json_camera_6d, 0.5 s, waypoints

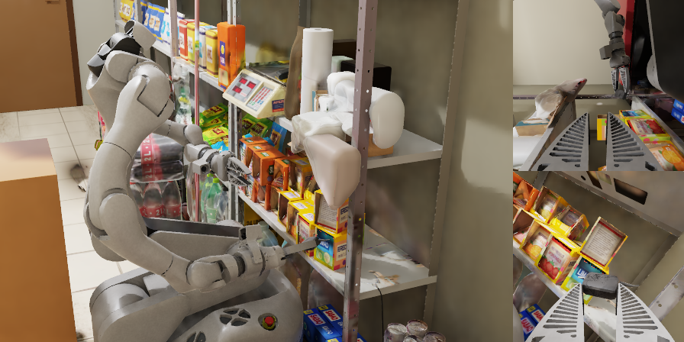R 139 219 1747, 78 -12 61, 56 -30 -77, 58. L -32 22 1964, 56 28 -78, 1 94 34, 30. Camera 915, 0 -94 -34
{"right": {"position": [0.139, 0.219, 1.747], "rotation": [-0.278, -0.947, 0.163, 0.562, -0.298, -0.772], "gripper": 0.058}, "left": {"position": [-0.032, 0.022, 1.964], "rotation": [-0.827, 0.197, -0.526, 0.006, 0.940, 0.342], "gripper": 0.030}}

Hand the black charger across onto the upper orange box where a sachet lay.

{"right": {"position": [0.115, 0.190, 1.772], "rotation": [-0.585, -0.776, 0.235, 0.522, -0.582, -0.623], "gripper": 0.048}, "left": {"position": [-0.030, 0.024, 1.963], "rotation": [-0.828, 0.197, -0.525, 0.006, 0.940, 0.342], "gripper": 0.041}}
